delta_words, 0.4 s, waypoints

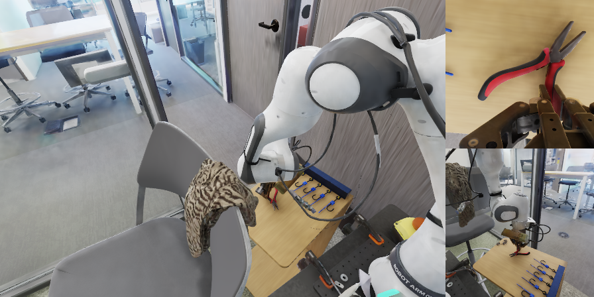R 113 780 550, -4 100 -2, -70 -4 -71, 10. Camera 840, -6 67 74, 100 9 0

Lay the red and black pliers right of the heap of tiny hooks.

R left 7 down 8 away 18 tipnear 2 cw 49 tipright 1 close 10
